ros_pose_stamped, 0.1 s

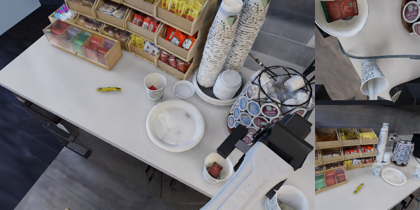R 400 -205 189, 12 -23 -97, 95 -26 18, 40. Camera 150 -8 769, 46 28 -85, 51 -86 0
pose: {position: {x: 0.3997, y: -0.2048, z: 0.1885}, orientation: {x: 0.792, y: 0.596, z: -0.020, w: 0.130}}
gripper: {position: 0.0399}

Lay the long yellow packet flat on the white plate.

pose: {position: {x: 0.3828, y: -0.1496, z: 0.1897}, orientation: {x: 0.797, y: 0.599, z: 0.053, w: 0.057}}
gripper: {position: 0.0397}
